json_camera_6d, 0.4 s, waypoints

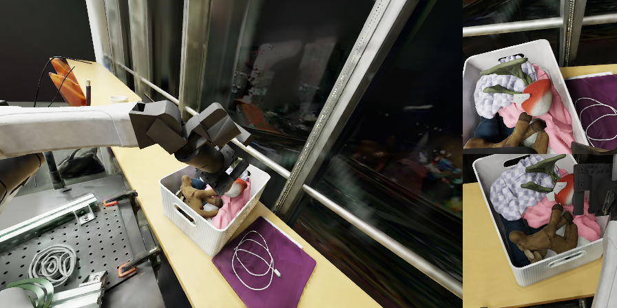R -38 76 459, 37 29 89, 67 58 -46, 74. Camera 566, 21 -85 -49
{"arm": {"position": [-0.038, 0.076, 0.459], "rotation": [0.649, -0.760, -0.021, 0.667, 0.582, -0.465], "gripper": 0.074}}

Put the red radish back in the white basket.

{"arm": {"position": [-0.091, 0.069, 0.397], "rotation": [0.575, -0.804, 0.149, 0.779, 0.483, -0.399], "gripper": 0.074}}
